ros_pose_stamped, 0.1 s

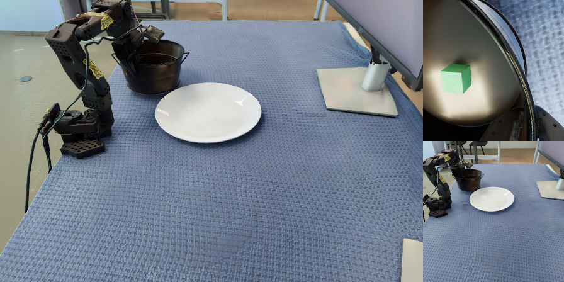R 69 172 89, 8 15 -99, -36 -92 -17, 3. Camera 263 -571 461, -2 78 -63, 100 1 -2
pose: {position: {x: 0.0687, y: 0.1715, z: 0.0887}, orientation: {x: -0.979, y: 0.185, z: -0.026, w: 0.080}}
gripper: {position: 0.0030}

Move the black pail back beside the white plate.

pose: {position: {x: 0.0686, y: 0.1764, z: 0.0819}, orientation: {x: -0.980, y: 0.183, z: -0.025, w: 0.074}}
gripper: {position: 0.0000}
